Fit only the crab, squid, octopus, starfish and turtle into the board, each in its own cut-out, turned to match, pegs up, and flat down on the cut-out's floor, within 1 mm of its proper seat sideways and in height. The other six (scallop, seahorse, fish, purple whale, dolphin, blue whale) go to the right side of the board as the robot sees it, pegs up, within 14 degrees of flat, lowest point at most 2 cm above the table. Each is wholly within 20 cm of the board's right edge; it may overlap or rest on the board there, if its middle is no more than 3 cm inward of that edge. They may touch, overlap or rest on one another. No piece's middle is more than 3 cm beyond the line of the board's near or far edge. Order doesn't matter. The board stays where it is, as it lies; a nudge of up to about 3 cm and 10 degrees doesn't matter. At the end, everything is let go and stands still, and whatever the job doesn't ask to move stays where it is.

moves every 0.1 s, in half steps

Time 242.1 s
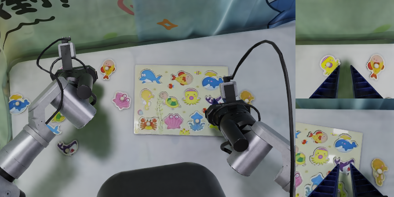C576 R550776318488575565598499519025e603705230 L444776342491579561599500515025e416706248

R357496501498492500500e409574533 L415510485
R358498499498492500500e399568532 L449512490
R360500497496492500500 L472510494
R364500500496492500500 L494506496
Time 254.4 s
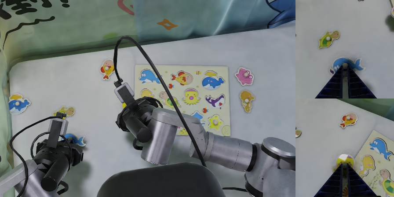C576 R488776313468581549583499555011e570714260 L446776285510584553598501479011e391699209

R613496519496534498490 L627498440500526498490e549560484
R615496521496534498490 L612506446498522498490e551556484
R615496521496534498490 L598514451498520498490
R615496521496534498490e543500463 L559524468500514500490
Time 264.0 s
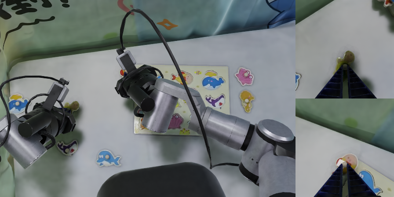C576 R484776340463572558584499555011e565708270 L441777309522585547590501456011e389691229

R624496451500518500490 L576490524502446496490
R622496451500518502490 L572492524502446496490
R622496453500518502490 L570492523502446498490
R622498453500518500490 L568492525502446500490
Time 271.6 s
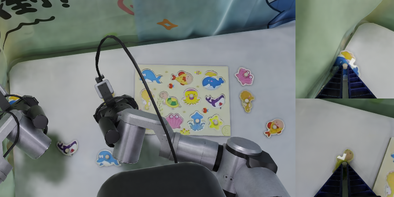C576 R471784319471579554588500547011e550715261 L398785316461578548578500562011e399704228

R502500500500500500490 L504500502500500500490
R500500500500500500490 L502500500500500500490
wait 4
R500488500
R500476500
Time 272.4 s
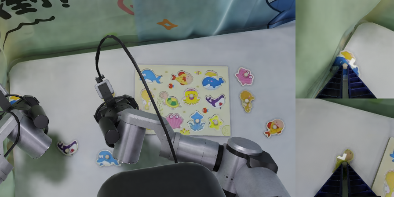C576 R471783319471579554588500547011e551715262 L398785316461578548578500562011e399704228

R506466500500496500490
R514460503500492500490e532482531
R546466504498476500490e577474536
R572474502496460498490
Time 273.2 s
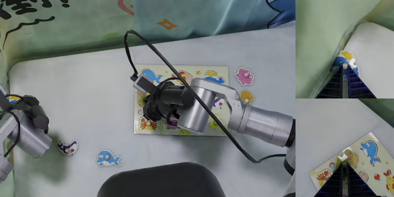C576 R501776317451583526551502586011e587697271 L398785316461578548578500562011e399704228

R606502506496452496490
R595508511496462494490e540458499
R560516507498478496490e516488495
R529518508500492498490
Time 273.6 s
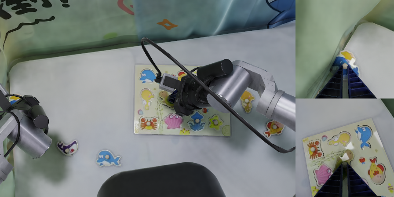C576 R516777318449585513529503596011e596688271 L398785316461578548578500562011e399704228

R510518501
R504516500
R500510498
R500504498
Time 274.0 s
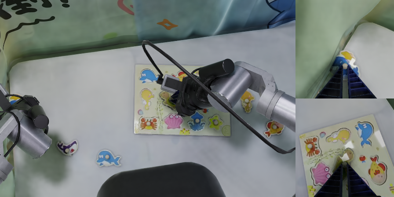C576 R517780319449585512527502596011e595689271 L398785316461578548578500562011e399704228

hold
hold
R498506500
R498512502
R500512502
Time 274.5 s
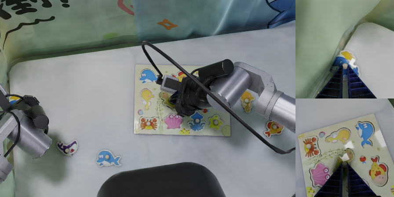C576 R517781319449585512527502596011e595690271 L398785316461578548578500562011e399704228

R502510500
R500506500
R498504500
R496502502
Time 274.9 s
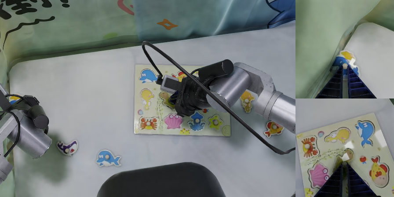C576 R517782319449585512527502596011e594691271 L398785316461578548578500562011e399704228

R498502502500500502490
R498504500
R498502500502502502490
R500502502504500504490
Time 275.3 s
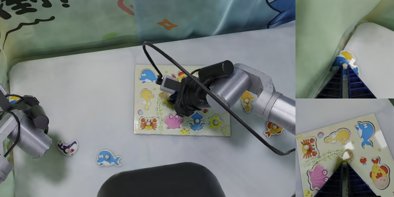C576 R516783319448584513527502596011e594691271 L398785316461578548578500562011e399704228

R502502500502498504490
R502502500502502504490
R502502500502504504490
R502502500504500504490
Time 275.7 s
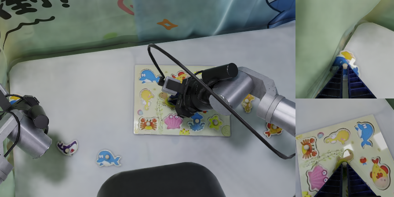C576 R516783319445582515527501596011e596692269 L398785316461578548578500562011e399704228

R502502500504498504490
R502502500502500506490
R504502500504502506490
R504502502
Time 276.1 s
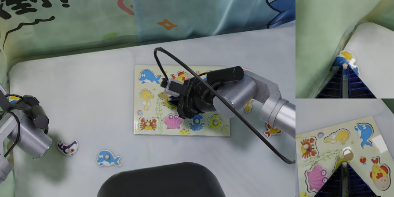C576 R516783319442579517527500596011e597693267 L398785316461578548578500562011e399704228

hold
hold
hold
R502502500500500500516
R502500500500500500516
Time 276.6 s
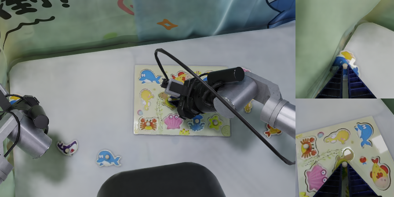C576 R517784319442579517527500596019e597693267 L398785316461578548578500562011e399704228

R502500500498500500512
hold
hold
hold
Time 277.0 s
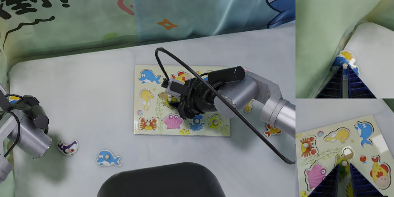C576 R517784319442580516527500596025e597693267 L398785316461578548578500562011e399704228

hold
R498488500
R498478500
R492468497
R487466493
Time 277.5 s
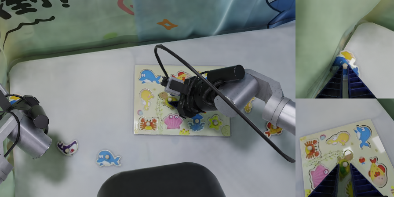C576 R516779318442580516528501596025e598691268 L398785316461578548578500562011e399704228

R454472476502494504500
R429480462504492506500
R404488446501490508500
R392494442501488508500
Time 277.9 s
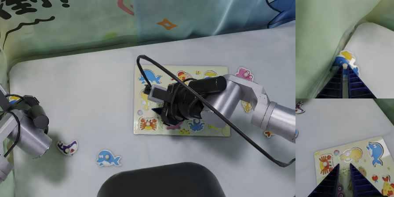C576 R500775311438577515523500597025e594694268 L398785316461578548578500562011e399704228

R388498437501488508500
R390500437501488510500e447554490
R392500438501488510500e441556485
R394500442499490508500
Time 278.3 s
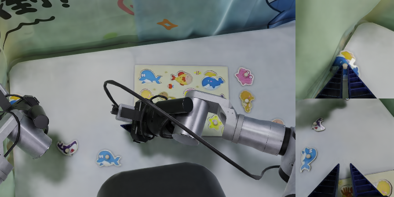C576 R477775299431572511515499599025e582704267 L398785316461578548578500562011e399704228

R394500442499492508500
R394504442501490508500
R394508440499490508500
R394510442499490508500
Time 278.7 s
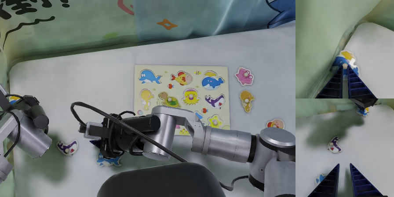C576 R454775287426567506508500600025e567711266 L398785316461578548578500562011e399704228

R406512449499492508500
R421516456502492506500
R454516474
R479512486
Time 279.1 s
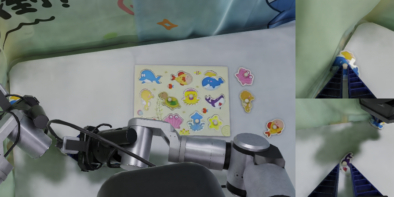C576 R440777280424564503504500600025e556714263 L398785316461578548578500562011e399704228

R494510498
R498504496
hold
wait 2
R496514498
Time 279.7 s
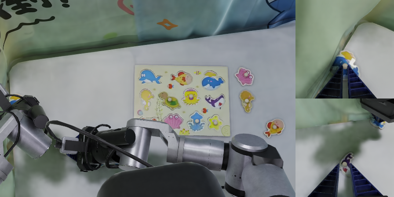C576 R440778279424564503504499600025e554715263 L398785316461578548578500562011e399704228

R492528499
R492532499
R496530500
R498518500e491492511
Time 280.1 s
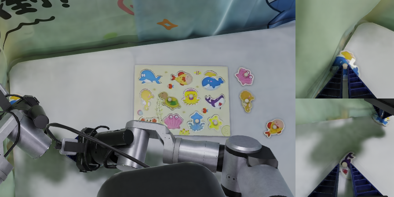C576 R438783279424564503504499600025e552715262 L398785316461578548578500562011e399704228

R500510500e497490514
R500504502500498500474
R502504500498498500474
R502502500500500500488
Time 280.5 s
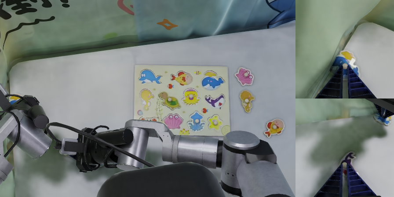C576 R438784279423564502503500600011e551713264 L398785316461578548578500562011e399704228

R502502500500500500490
R502502498500500500490
R502502500500500500490
hold
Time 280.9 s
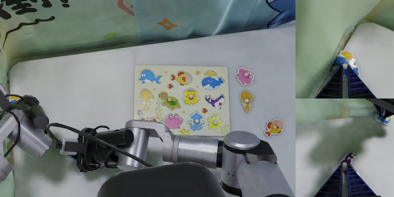C576 R438784279423564502503500600011e552713264 L398785316461578548578500562011e399703228

hold
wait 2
R500488500 L500488500
R500476500 L500476500
R506462502500504500490 L508464503500502500490
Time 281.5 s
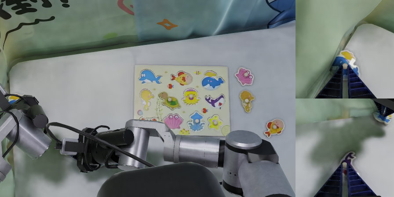C576 R439782279424565503503500600011e554714264 L399782315461579548578501562011e398703228

R514454505 L516458501502504500490
R548462508500516502490 L554464498502512498490
R579470514502526502490 L587478493500520498490
R610484508500532502490 L617492487500526500490
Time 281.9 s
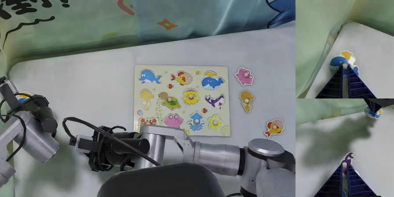C576 R452776282425565514517499599011e567716258 L411776315466578552584500554011e398703228

R619486513500536504490 L632496484500530500490
R627492512498538502490 L640498485498532498490e544540503
R627492514498540502490 L635498486500530500490e550542504
R627494516500540502490 L636502482500528498490
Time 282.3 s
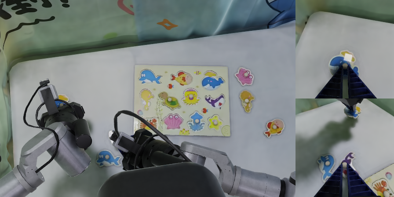C576 R480776285432565534544499590011e587716239 L439775311478578558594500535011e406710230

R629494516500538502490 L636504482498530500490
R629494516500538502490 L619506489500526500490
R631496518500540502490 L603514490500522500490
R631496518500540502490 L561526491500514500490e537522495
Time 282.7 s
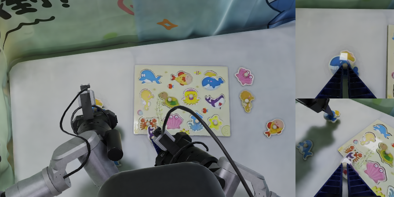C576 R507775289443564552567500574011e599709220 L462777309489578562598500517011e415714233

R633498518500538500490 L530534496500508500490e525518488
R633496518502538500490 L504538494
R635496518502540500490e508462418 L500530498
R635498518500540498490 L498522498
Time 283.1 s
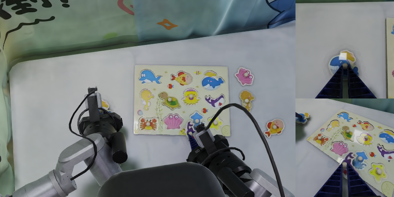C576 R531775291458564564583500555011e604702205 L465782309490578562599500515011e418717231

R635496520500540498490 L500516498
R635496520502540500490 L500510496500500500516
R637496521502540500490 L500506496500500500516
R623506515500534498490 L500504498498500500512
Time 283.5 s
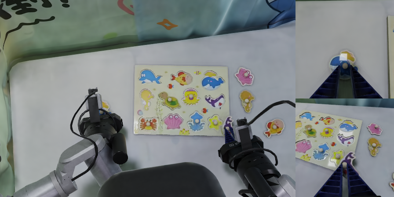C576 R559775295478564573596500529011e603696194 L464784309490578562599500515024e419717231

R605512514500530498490
R565522509502520500490
R534530507502510500490
R514530503
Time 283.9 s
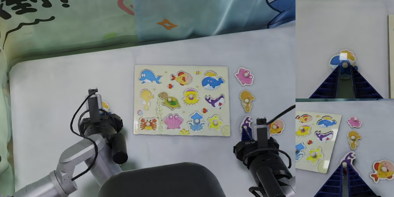C576 R574781297489564576599499514011e600697191 L464785308490578561599500515026e419717231

R504524504
R498518502
R500510502
R500502502500500500516
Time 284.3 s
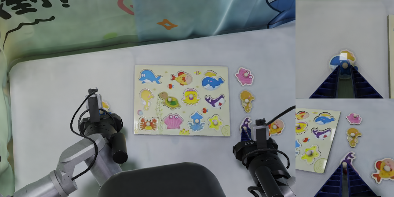C576 R574784297489564576599500514012e599699192 L464784309490578561599500515026e419717231

R500500502500500500516
R498500502500500500512
hold
hold
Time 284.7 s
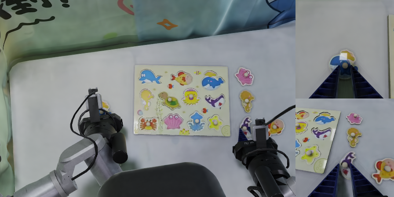C576 R574784297490564576599500514025e599699192 L464784309490578561599500515026e419717231

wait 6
R500488500 L500488500
R500476500 L500476500
R494466500500498500500 L496462496502500500500
R486460497500496500500 L489456489504500500500
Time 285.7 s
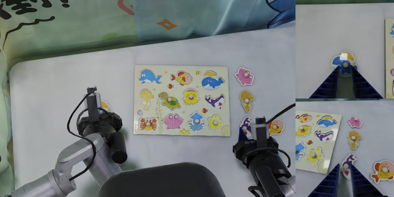C576 R573779297489565576599499515025e601697192 L464779308490578562599501515026e416716230

R449468488496488500500 L469454461510500501500
R417478482492480499500 L447456436514498501500
R386486475492472499500 L435464411514498501500
R374492472492470499500 L429462404518500501500
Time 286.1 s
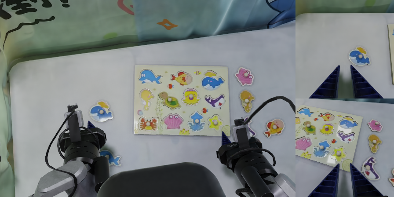C576 R555776292479569569595499530025e602697195 L452769296487570571598500517026e404711217

R368496472490470499500 L428466398518500503500e433450375
R368496474490468497500 L428468394516498503500e442436373
R366496472490468497500 L435474405512498501500
R368498472490470497500e451560542 L444478417510500501500
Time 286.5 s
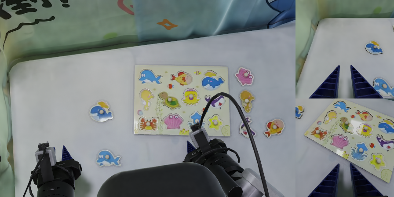C576 R529776286467575557586499551025e598707205 L436762278485559579598500519026e393699196

R366496472492470495500e436564543 L468488447506500500500
R368496472492470495500 L486498469
R370498470492468495500 L497498488
R372500470492470493500 L500500494e501496488
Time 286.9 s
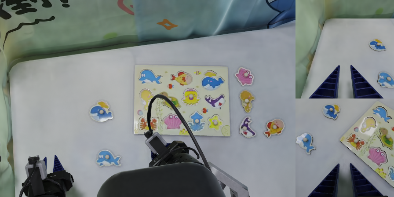C576 R501775280459580544573499569025e583719215 L433761273485558580598501518026e390693191

R370502470492470493500 L502500496
R372504472493470491500
R388510475495472492500
R404512477494476494500
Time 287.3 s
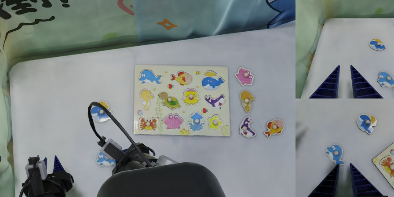C576 R476776275455584532557499582025e564725227 L433761273485558580598500518026e390693190

R443514484496486496500
R472510494498494498500e490498545
R492508497e505496539
hold
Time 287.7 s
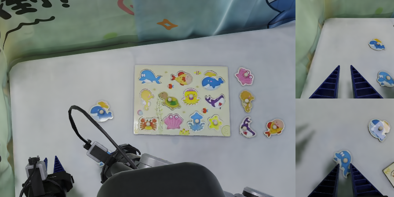C576 R470778273455585528553500585025e560725234 L433761272485558580598500518026e390693190

hold
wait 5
R496514504
R491528509
R493530510
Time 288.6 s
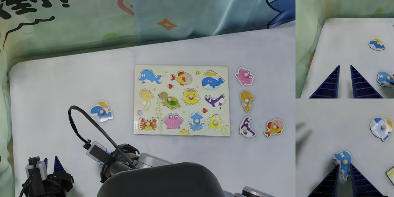C576 R470782274455585528553500585025e560725235 L433761272485558580598500518026e390693190

R495528508e506494531
R498518504e509494535
R500508502
R498500500502498500474
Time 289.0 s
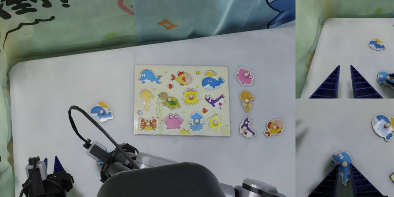C576 R469785275455585528553500585019e560724239 L433761272485558580598500518026e390693190

R498500500500498500474
R500500502500500500488
R500500502500500500490
R500500502500500500490
R500500502500500500490
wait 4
R500488500
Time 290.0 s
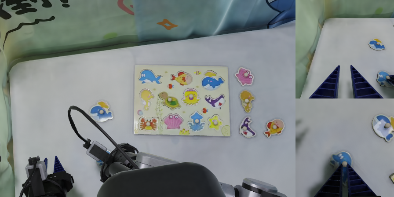C576 R469785275456585528552499585011e561724239 L433761272485558580598500518026e390693190

R500476500
R506462502502502500490
R514456505502504502490e516494523
R551466520500512502490e545490519
